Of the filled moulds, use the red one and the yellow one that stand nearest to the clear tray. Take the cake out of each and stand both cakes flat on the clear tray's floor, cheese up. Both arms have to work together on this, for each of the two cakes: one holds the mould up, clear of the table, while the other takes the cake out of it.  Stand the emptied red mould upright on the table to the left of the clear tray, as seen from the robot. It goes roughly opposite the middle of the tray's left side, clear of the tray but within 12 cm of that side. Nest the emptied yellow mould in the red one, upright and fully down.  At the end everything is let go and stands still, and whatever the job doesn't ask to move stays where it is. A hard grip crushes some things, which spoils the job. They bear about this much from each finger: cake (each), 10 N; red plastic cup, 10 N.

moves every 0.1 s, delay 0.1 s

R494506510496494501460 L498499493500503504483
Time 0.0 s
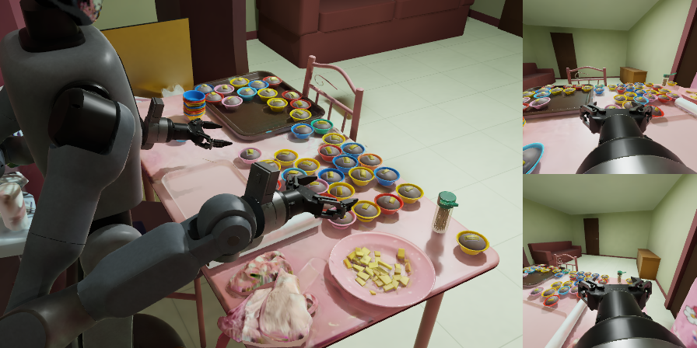C535 R543648453571525566569498427103e413660370 L480688573590528533534499406104e330668509

R488512519493487502460 L495499485499506509483
R486515522491484502460e526468463 L494495482500508510488e483490535
R487516521491485502479e529463462 L495493482500508509500e483490540
R486517522490485502491 L495495480500508509500
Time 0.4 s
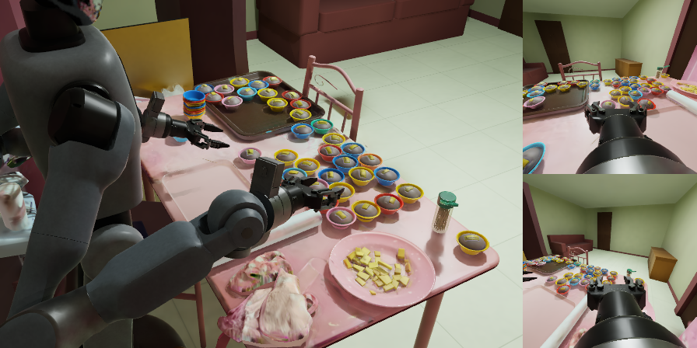C535 R538652461555535576582493443056e421653361 L478689567588541524525502403087e327666517

R485517522491485502500 L495495480499508509500
R486515522491485502500 L495495480499508509500
R487514522491485502500e544461478 L496493483500508509500e494485562
R488514522491485502500e548455480 L496493482499508509500e492460608
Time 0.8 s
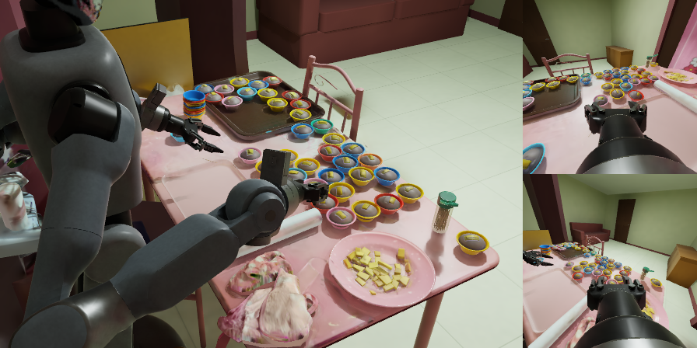C535 R531658471537546581593489464055e436640353 L475688559583554513514502401087e325660535

R487517521490485502500 L496495482501509510500
R486516521491484502500 L496497480501509510500
R487514522491484502500 L497497479500508510500e529454581
R488514521491485502500e558437502 L500499477500507510500e540458573
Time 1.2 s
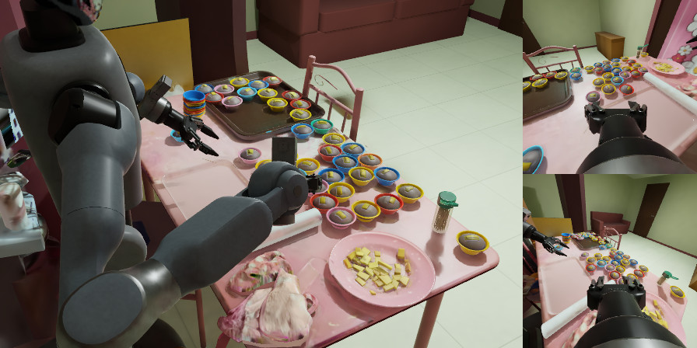C535 R525664480516557580599489488055e458619350 L473688552575566503503502400087e330644572

R488514521491485501500e566400512 L502499476501507510500
R489516518491486501500 L511503475500505507500
R491515511493491501500 L512501486500502502500e536497523
R492514511493491501500e541424545 L516506486500500503500e539509515
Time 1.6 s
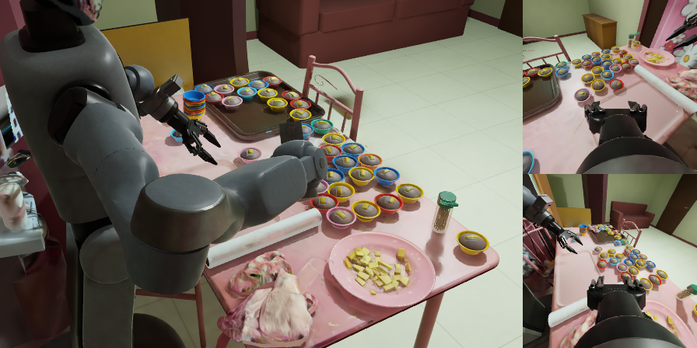C535 R520669488501566575599490507055e481588358 L476689542568573498496500400087e347639590

R488515519492487502500e548422560 L523512489501495500500
R491518517489485500500 L533513488500492495500
R487520521491486502500 L529517493499490495500
R488518521492487501500 L525515496499491495500e527522492
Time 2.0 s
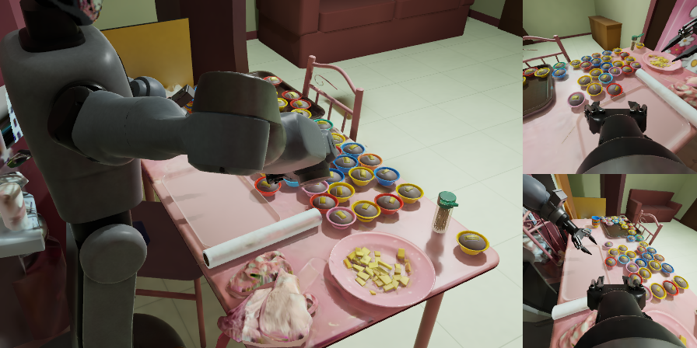C535 R514675496485574566596495528055e496568377 L487693538571571505507501400087e360650589

R492513516494491501500 L517512498500494497500e523506502
R494511512496494501500 L513509500501496498500
R494510511497494501500 L512507499500496498500
R494509510497495501500 L509507499500497498500e515502502
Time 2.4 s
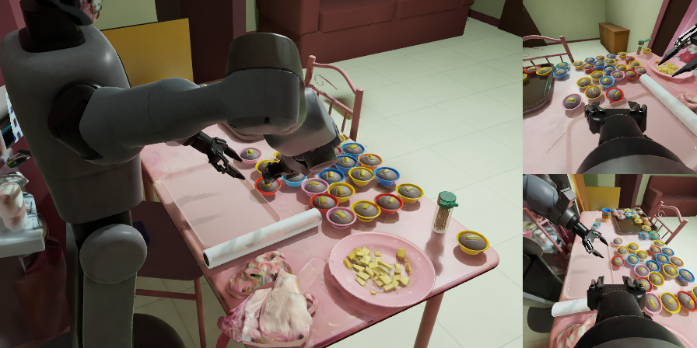C535 R511680502476578558592499539055e504564392 L493697537573568511514500401087e367655587

R496507509498496500500 L507505500500497498500e515497506
R497506507498497500500 L506504502
R497505506 L505504500501498500500
R498504505499498500500 L505503500501498499500
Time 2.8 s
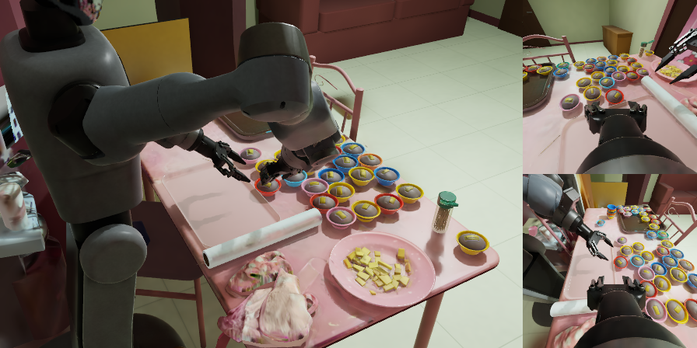C535 R509682505474579555590500543055e507564398 L495698537574566513518500402087e372656587

R498505505499497500500 L505503499e510498504
R498504506499497500500 L504504500500498499500e511496505
R498503504 L504502502
R499501502 L501502500
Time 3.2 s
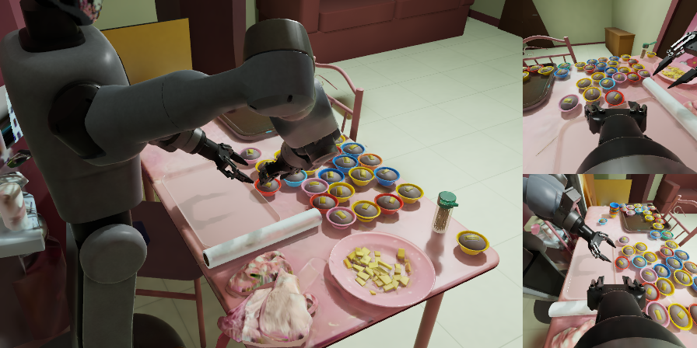C535 R508684507472580553589501546055e508564401 L497699536575565515520500402087e375656588

hold
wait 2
L513506502
L523510503
L523511503
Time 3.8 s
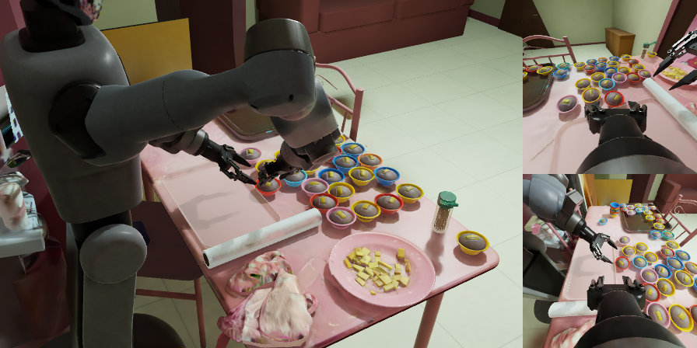C535 R508684507472580553589501546055e509564402 L502701537575565515520500402087e377657587

L517511504
L513511503e512498502
L510511502e511496504
L508509501
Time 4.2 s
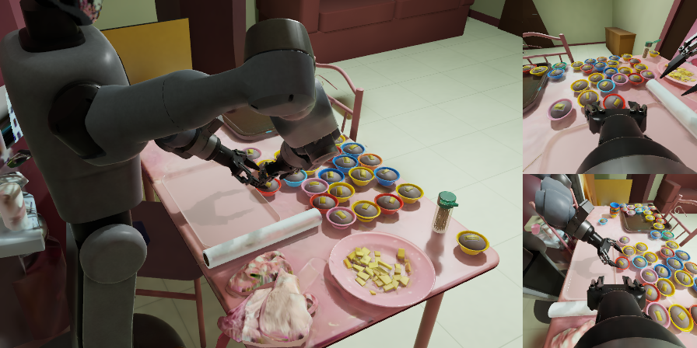C535 R508684507472580553589501546055e509564402 L507705538575565515520500402087e382659586

L505508501
L504507501
L504507500
L504507500
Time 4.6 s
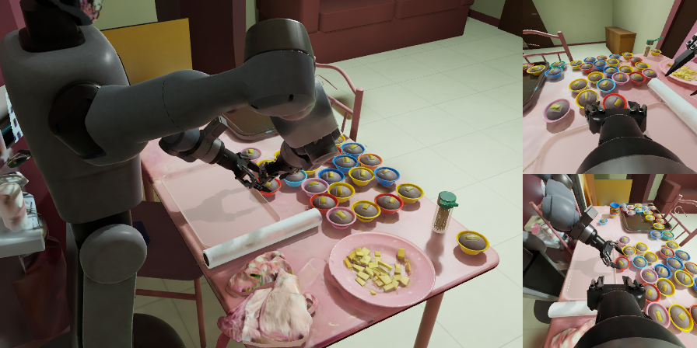C535 R508684507472580553589501546055e509564402 L509708538575565515520500402087e384659586

L504507501
L503505501e505497503
L501502499e504496503
hold
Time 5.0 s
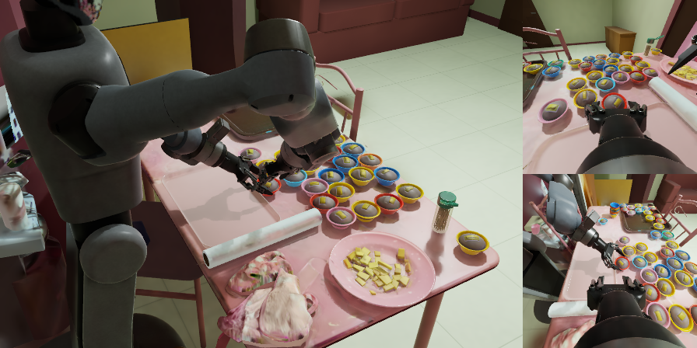C535 R508684507472580553589501546055e509564402 L510710538575565515520500402087e385659586

hold
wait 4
L500500500500500500495
L500500500500500500495
L500500500500500500495
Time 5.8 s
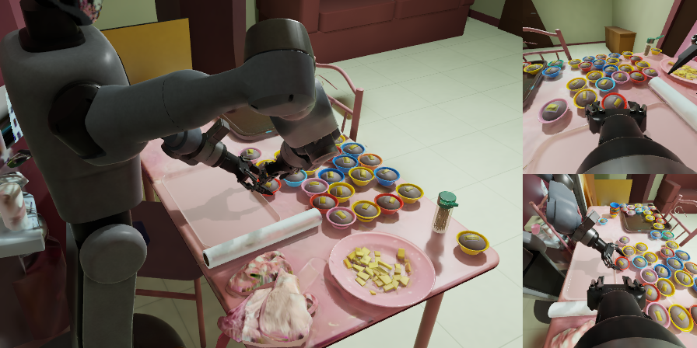C535 R508684507472580553589501546055e509564402 L510710538575565515520500402084e385658587

L500500500500500500495
L500500500500500500495
L500500500500500500495
L500500500500500500495
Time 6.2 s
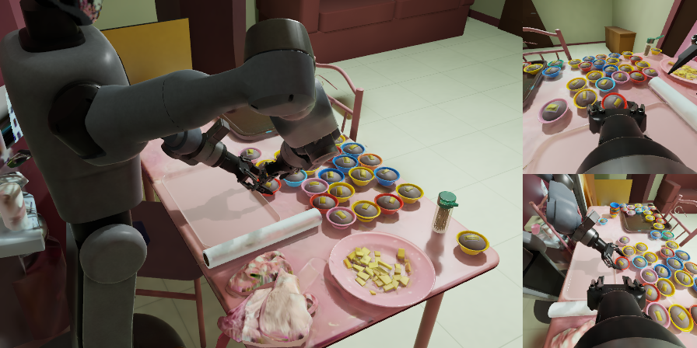C535 R508684507472580553589501546055e509564402 L510710538575565515520500402078e385658587

L500500500500500500495
L500500500500500500495
hold
hold
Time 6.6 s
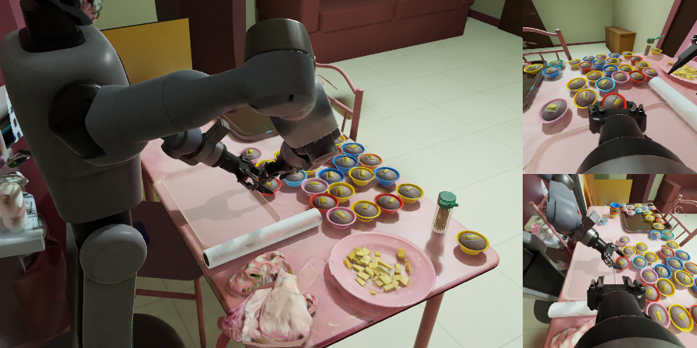C535 R508684507472580553589501546055e509564402 L510710538575565515520500402073e385657588

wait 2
L499485499500505500500
L497471498500510500500
L499467499500509499500
L495476495499512499500
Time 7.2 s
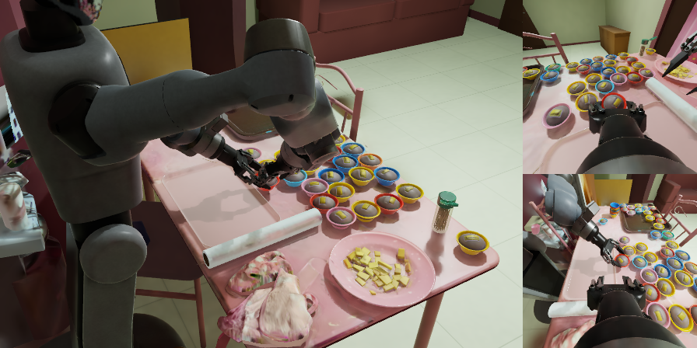C535 R508684507472580553589501546055e509564402 L509703538575566508511500401073e382651592

L490483492499517499500
L487486496501518499500e482460523
L487489493501518500500e485462519
L487491493500518500500
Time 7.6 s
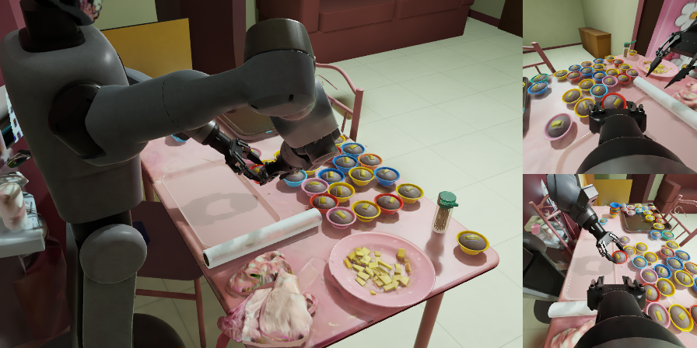C535 R508684507472580553589501546055e509564402 L504698535575565488485500401073e376639599

L486492494500518499500
L485494495500518500500
L486495496500518500500
R491500509500495500500 L488494497501517500500
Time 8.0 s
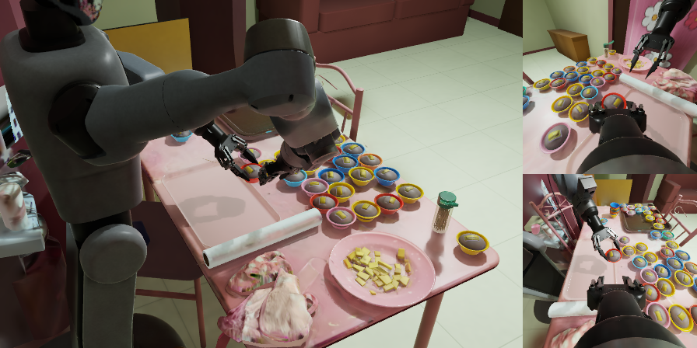C535 R508684507472580553589501546055e509564404 L497695531569565468458499409073e370628603

R481500519500491500500 L487495498501517500500
R486500514499493500500 L493496499500510500500
R488501511499494500500 L494498501500508500500
R488501513500494500500 L491497496500511500500
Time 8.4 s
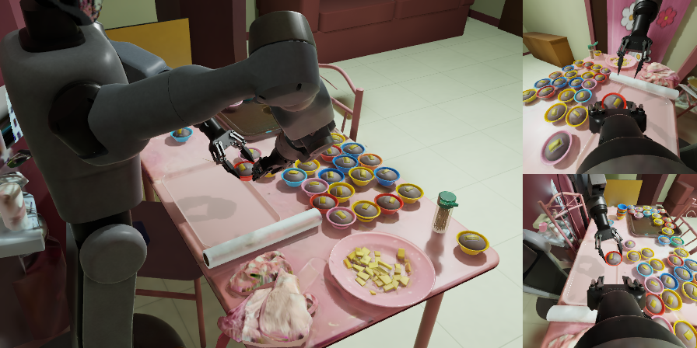C535 R503684513467580549584501555055e511564410 L493693530562565455442499419073e368623604

R485500514500493501500 L493497500501510500500
R493500507500496500500 L497498500500506500500e503492502
R495500506500497500500 L497499500500505500500e503493502
R493501506500497500500 L496499499500506500500
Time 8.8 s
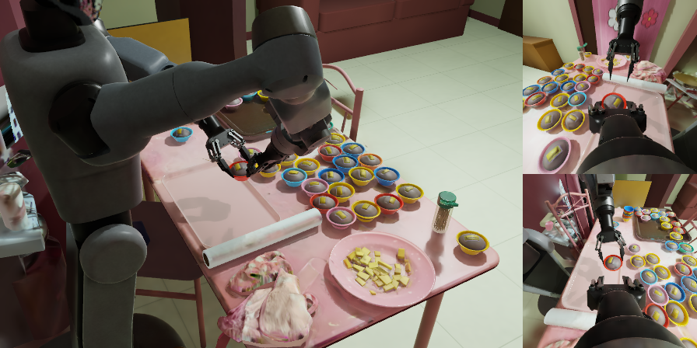C535 R499684517463580547580501560055e512564415 L490692529556565449433499426073e368620605

R492500507500497500500 L497498500500505500500
R494500506500497500500 L497499500500504500500
R495500505 L497499499500504500500
R495501505500497500500 L497499499501504500500
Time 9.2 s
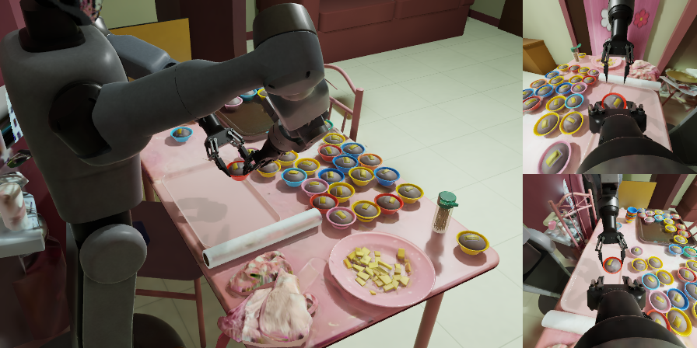C535 R496684520462580546577501563055e513564418 L489692529552565445428499430073e369619605

R495501505 L497498499501504500500
R496500504500498500500 L497498499500504500500
R498500501
hold
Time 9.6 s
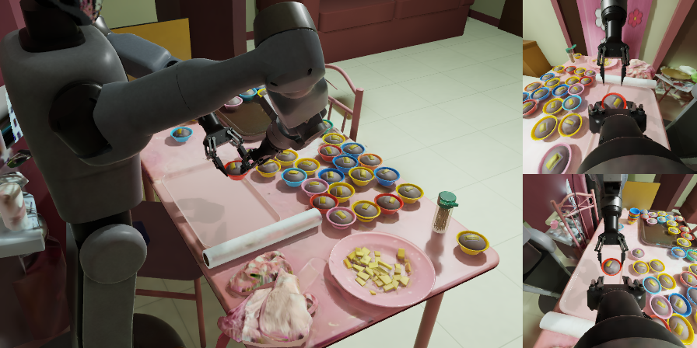C535 R495684521461580545576501565055e513564420 L488691528550565443425500434073e369619605

hold
hold
R490502509
R483504517
R480504518
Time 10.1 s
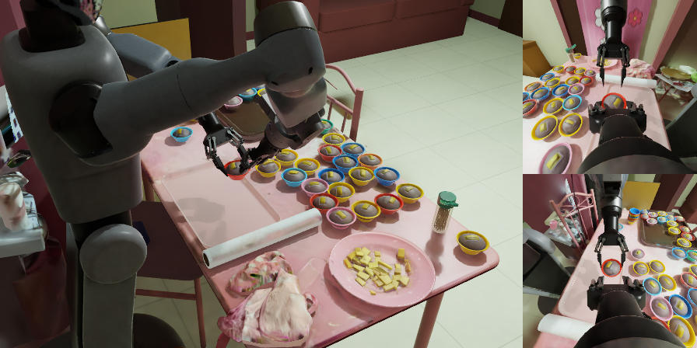C535 R491685525461580545576500565055e513565423 L488691528550565443425500434073e369619605

R485504514
R489502510
R493505506
R496509503
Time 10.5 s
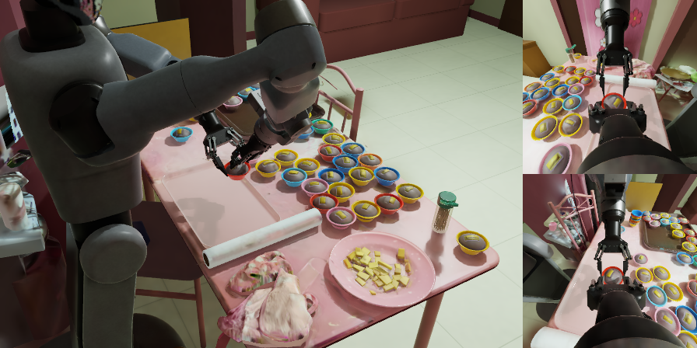C535 R487686529460580545575501566055e514566428 L488691528550565443425500434073e369619605

R497510502
R498508502
R499507503
R499507503
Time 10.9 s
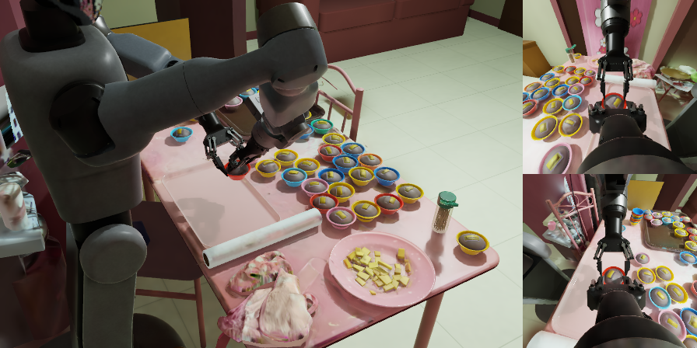C535 R486690530460580545576501565055e515568430 L488691528550565443425500434073e369619605

R499507503
R499504501
R499502500
hold
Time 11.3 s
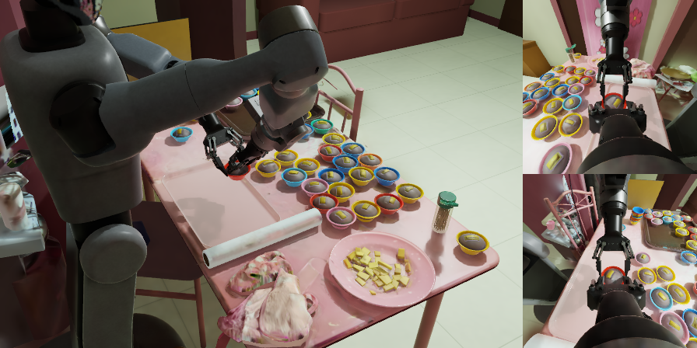C535 R485691531460580545576501565055e515569431 L488691529550565443425500434073e369619605

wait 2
R499501500499500500495
R499501500499500500495
R500500500500500500495
R500500500500500500495
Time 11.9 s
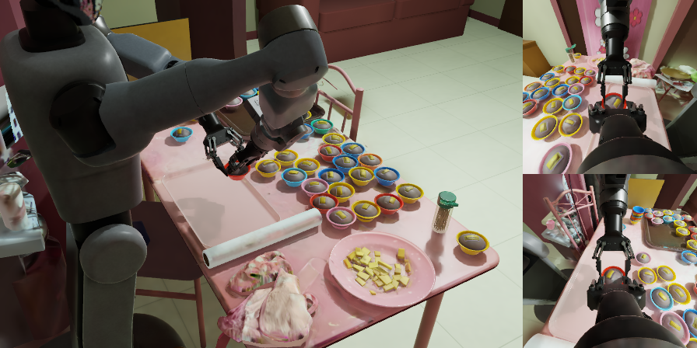C535 R485691531460580545576501565051e515569432 L488691528550565443425500434073e369619605

hold
hold
R502489498500500500508
R503478496
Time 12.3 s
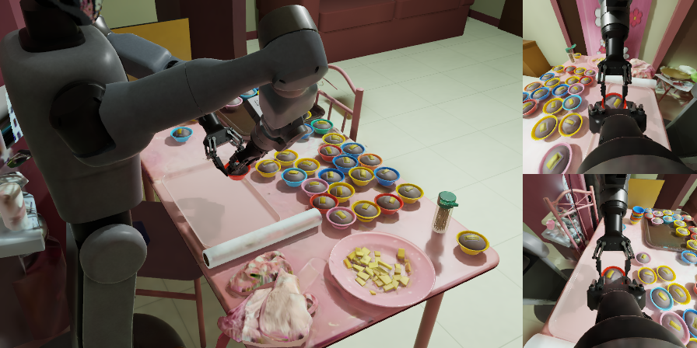C535 R485691530460580544576501565051e515568430 L488691528550565443425500434073e369619605

R505471497
R505470498
R503482499
R502493500
